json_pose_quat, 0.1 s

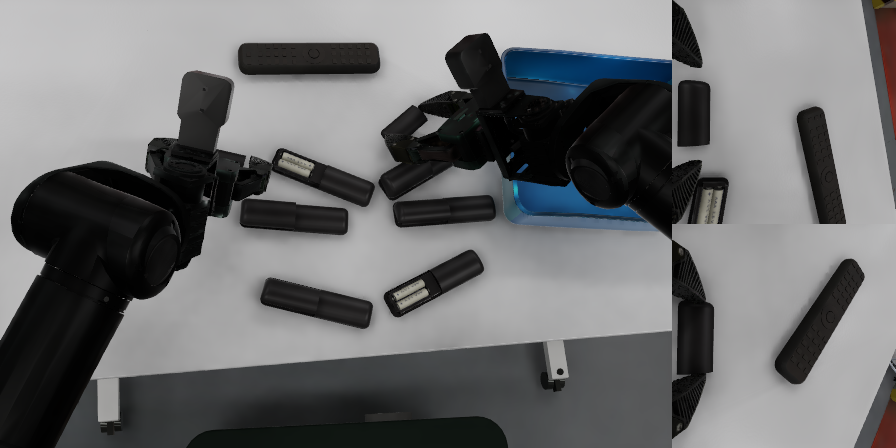R 593 -30 7, 48 41 -78, 66 -75 0, 65. L 540 225 29, 61 -15 -78, -24 -97 0, 83. Camera 161 220 872, 31 -16 -94, -6 -99 14
{"right": {"position": [0.593, -0.030, 0.007], "rotation": [0.116, -0.883, -0.331, -0.313], "gripper": 0.065}, "left": {"position": [0.540, 0.225, 0.029], "rotation": [0.041, 0.936, -0.113, 0.331], "gripper": 0.083}}

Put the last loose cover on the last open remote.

{"right": {"position": [0.592, -0.029, 0.019], "rotation": [0.116, -0.883, -0.330, -0.313], "gripper": 0.060}, "left": {"position": [0.541, 0.225, 0.022], "rotation": [0.040, 0.936, -0.113, 0.332], "gripper": 0.084}}
